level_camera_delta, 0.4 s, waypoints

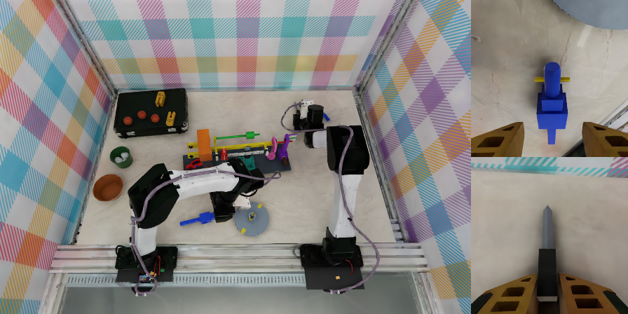R 269 945 751, -11 50 86, 99 0 13, 13. L -74 898 305, -33 94 -8, 24 0 -97, 41. Camera 960, -1 87 50, 100 1 0

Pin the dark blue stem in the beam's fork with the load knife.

R500500500500500500487 L496510500500500500501
